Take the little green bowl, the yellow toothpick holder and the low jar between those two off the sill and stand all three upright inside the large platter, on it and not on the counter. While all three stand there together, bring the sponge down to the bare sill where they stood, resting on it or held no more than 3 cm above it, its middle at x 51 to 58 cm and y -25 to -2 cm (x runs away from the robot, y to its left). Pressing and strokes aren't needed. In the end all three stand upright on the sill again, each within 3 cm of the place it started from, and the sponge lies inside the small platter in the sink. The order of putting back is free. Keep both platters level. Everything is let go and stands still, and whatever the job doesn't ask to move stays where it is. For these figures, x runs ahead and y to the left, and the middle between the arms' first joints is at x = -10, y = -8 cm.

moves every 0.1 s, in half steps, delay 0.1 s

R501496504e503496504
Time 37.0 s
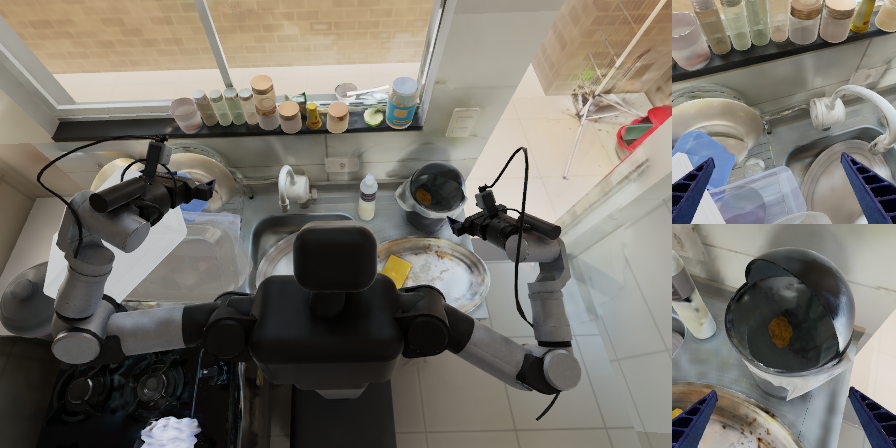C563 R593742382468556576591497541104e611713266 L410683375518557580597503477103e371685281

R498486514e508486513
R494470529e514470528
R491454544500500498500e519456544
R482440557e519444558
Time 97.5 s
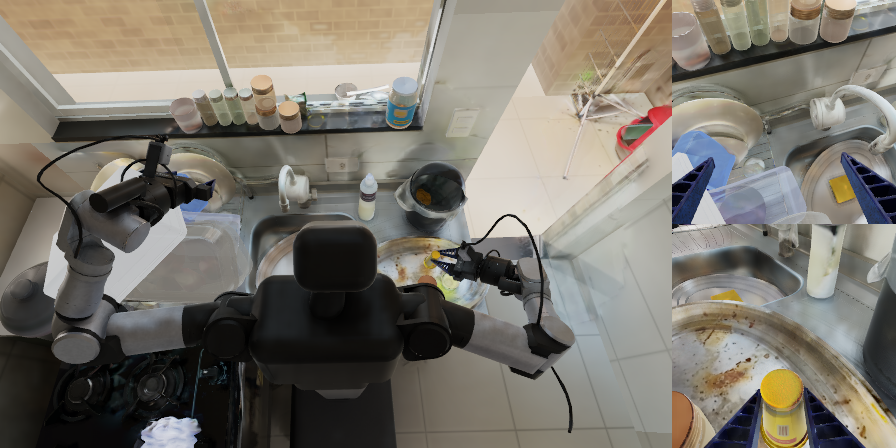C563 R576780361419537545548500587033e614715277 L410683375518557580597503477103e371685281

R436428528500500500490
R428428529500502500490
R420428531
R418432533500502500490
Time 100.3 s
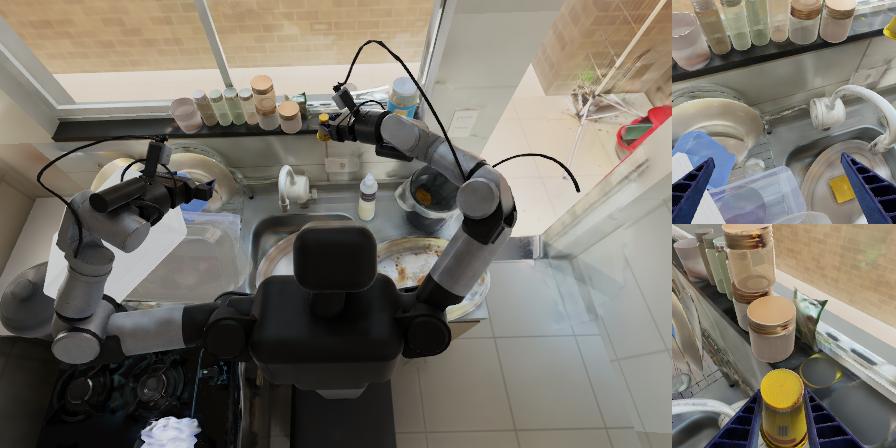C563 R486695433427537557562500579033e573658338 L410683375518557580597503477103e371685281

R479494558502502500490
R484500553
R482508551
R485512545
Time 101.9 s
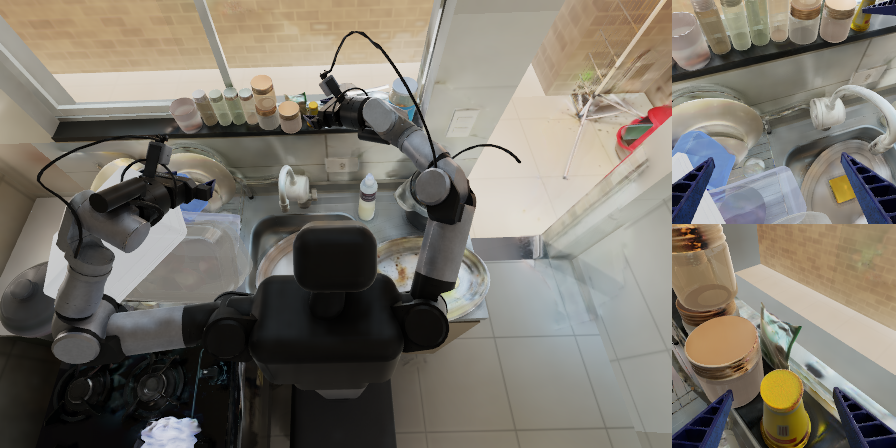C563 R478701451428537558563500578079e558668351 L410683375518557580597503477103e371685281

hold
R511494490
R522488483
R522488483
R516492485
R512494488
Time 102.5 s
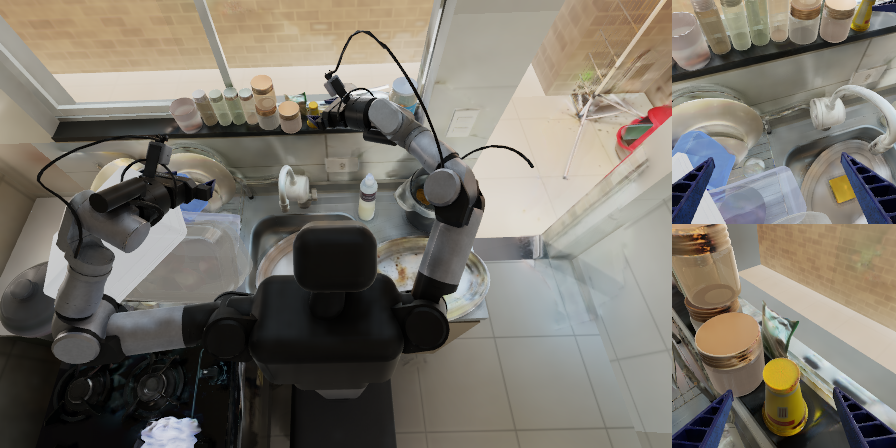C563 R481699449428537558563500578079e562666349 L410683375518557580597503477103e371685281

R511494490
R509496493
R509496495e514504498
R507498495e514504498
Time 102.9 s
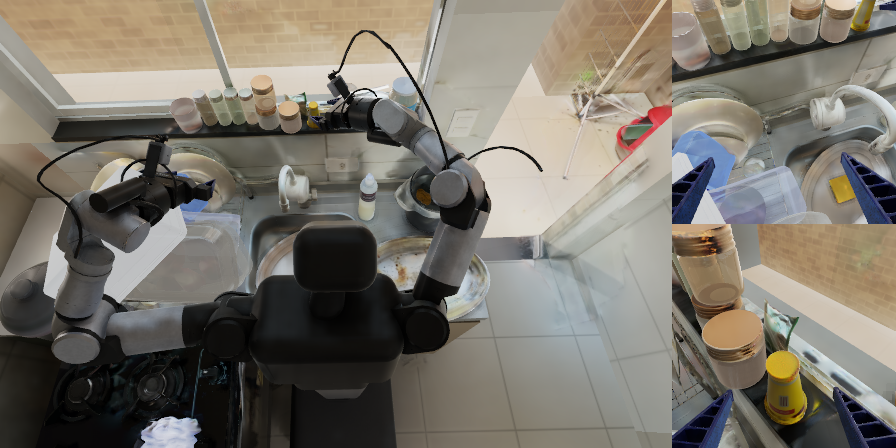C563 R484698447428537558563500578079e564664347 L410683375518557580597503477103e371685281

R505498493
R505498493
R503496495
hold
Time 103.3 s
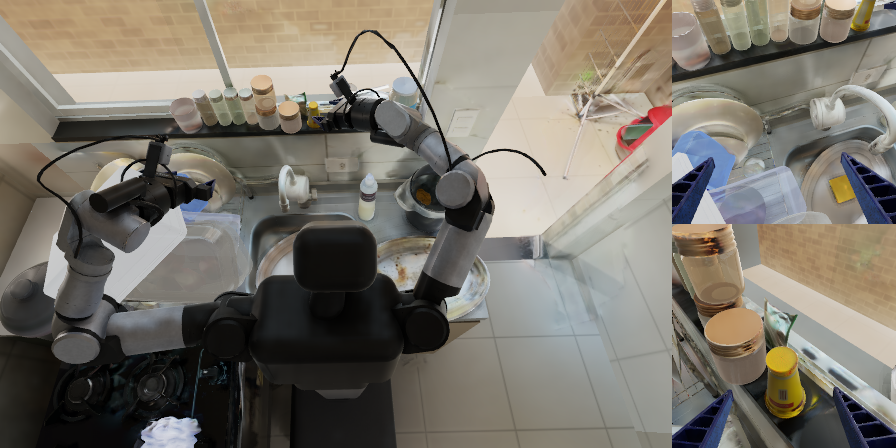C563 R485697446428537558563500578079e567665346 L410683375518557580597503477103e371685281

hold
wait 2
R510504497501498496500e504498497
R530514487502494486500e513494490
R561528473502488475500e525488480
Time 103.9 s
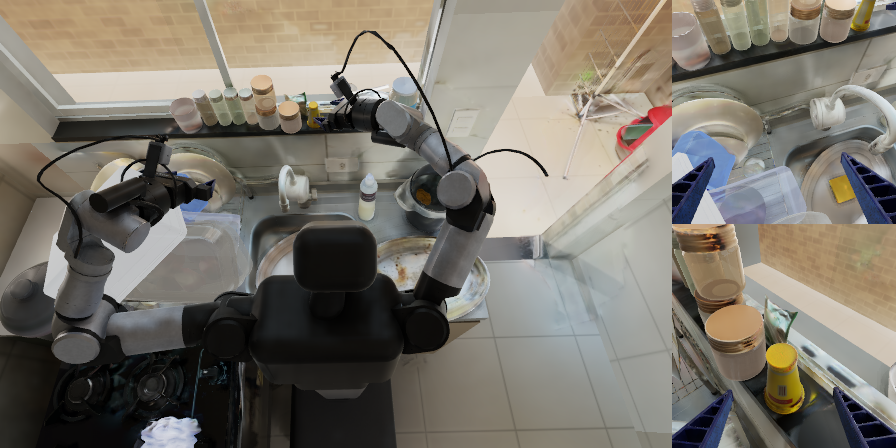C563 R487698445428539558562498579079e568664345 L410683375518557580597503477103e371685281

R589540458503482465500e538482470
R614552440500478460500e547482460
R633560419497472456500e555482451
R644568399493468457500e561486446
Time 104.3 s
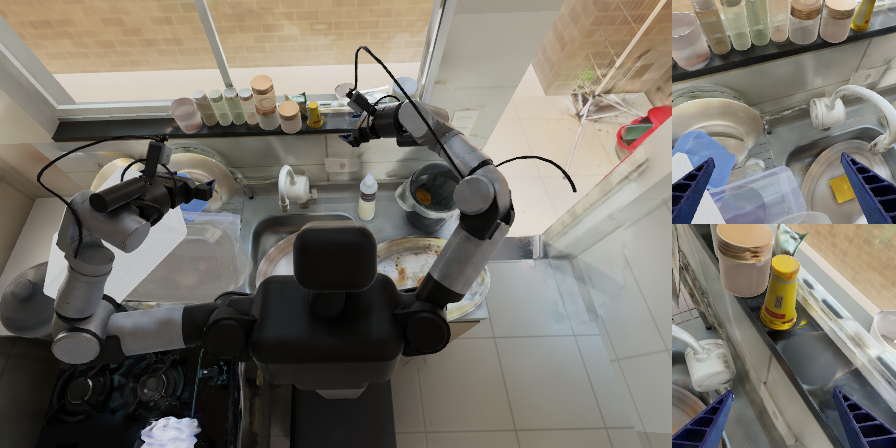C563 R507708434433557547546482587079e576661338 L410683375518557580597503477103e371685281

R645570379488464463500e562492442
R636570360481460470500e562500440
R622566348479456479500e560510442
R603558343478456487500e556516445
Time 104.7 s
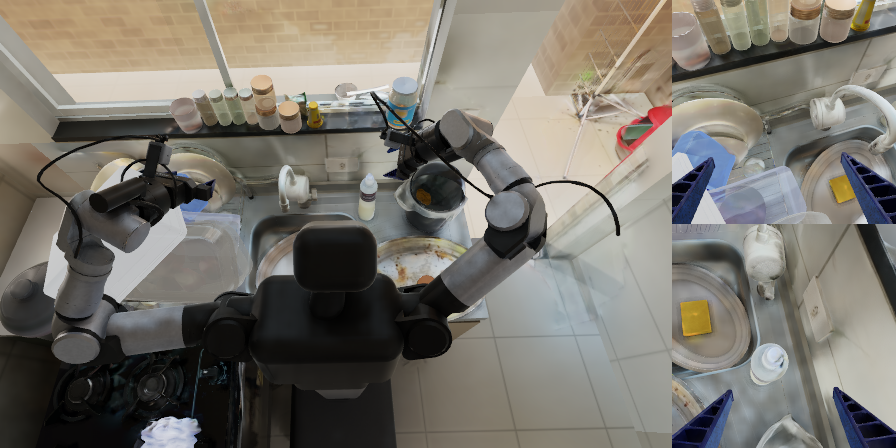C563 R537722407440577522513482598079e589660327 L410683375518557580597503477103e371685281

R582550346479458495500e551520448
R559540359480460503500e544522455
R542530380483466507500e533522467
R529520411489474506500e524518474
